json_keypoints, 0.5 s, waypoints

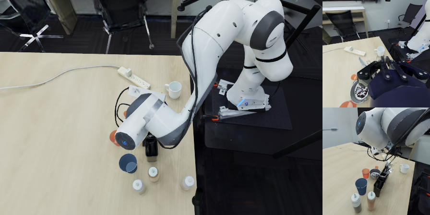R 452 205 285, -18 -81 -55, -98 21 1, 15. Camera 390 642 982, 6 -49 -87, -99 -12 0
{"arm": {"points": [474.4, 302.0, 351.9, 469.3, 200.9, 285.2, 435.5, 208.3, 285.5]}}

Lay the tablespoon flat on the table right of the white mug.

{"arm": {"points": [461.3, 99.5, 374.1, 428.4, 27.0, 283.7, 413.3, 40.5, 280.8]}}
